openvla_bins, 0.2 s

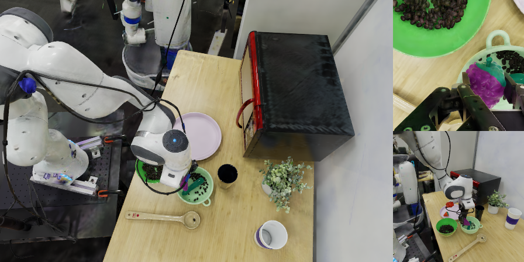R -62 182 991, -1 45 89, 90 -38 21, 43. Camera 1056, 1 -46 -89

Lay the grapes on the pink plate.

134 108 138 128 128 128 11
